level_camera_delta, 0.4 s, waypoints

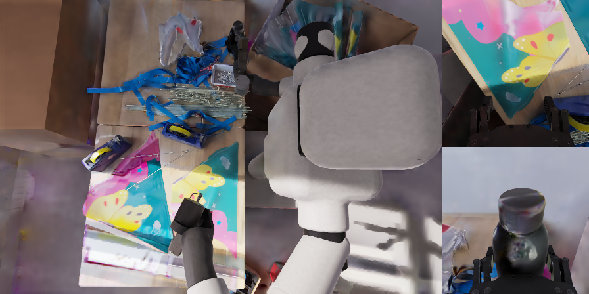R 76 936 673, -6 14 99, 100 0 6, 67. L -81 837 -81, 0 100 0, -90 0 44, 72. Camera 1126, 0 99 17, 100 0 0

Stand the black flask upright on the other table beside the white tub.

R502533507501506500459 L500500499500500500501
